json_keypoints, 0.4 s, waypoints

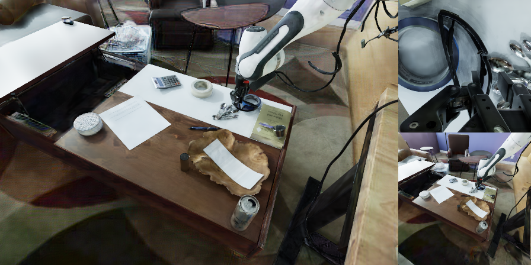R 609 -224 42, 0 1 -100, 17 98 1, 30. Camera 327 507 696, 37 -53 -76, -80 -60 3
{"arm": {"points": [609.6, -225.2, 161.7, 604.8, -248.4, 41.5, 613.5, -199.6, 42.0]}}

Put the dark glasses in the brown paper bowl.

{"arm": {"points": [612.6, -224.2, 161.7, 607.6, -248.7, 41.7, 616.0, -199.6, 41.7]}}
